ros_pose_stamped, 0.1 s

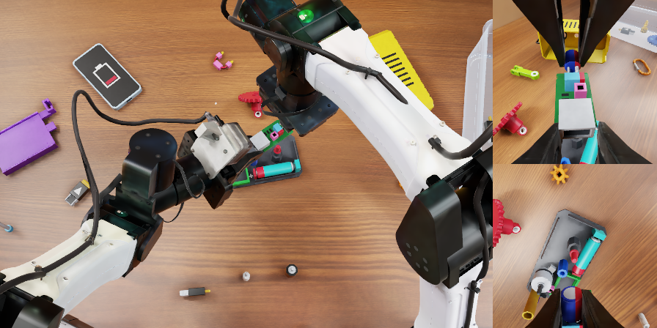R 338 -47 152, 2 -2 -100, -82 -58 -1, 13. L 296 15 138, 50 -79 -35, -84 -54 1, 22. Camera 19 35 906, 31 -2 -95, -1 -100 1
right_pose: {position: {x: 0.3381, y: -0.0467, z: 0.1517}, orientation: {x: 0.888, y: -0.459, z: 0.014, w: 0.002}}
right_gripper: {position: 0.0127}
left_pose: {position: {x: 0.2960, y: 0.0146, z: 0.1381}, orientation: {x: 0.722, y: -0.391, z: 0.499, w: 0.276}}
left_gripper: {position: 0.0215}

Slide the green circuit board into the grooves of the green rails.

right_pose: {position: {x: 0.3366, y: -0.0447, z: 0.1511}, orientation: {x: 0.889, y: -0.458, z: 0.014, w: 0.002}}
right_gripper: {position: 0.0000}
left_pose: {position: {x: 0.2959, y: 0.0147, z: 0.1382}, orientation: {x: 0.722, y: -0.391, z: 0.500, w: 0.276}}
left_gripper: {position: 0.0000}
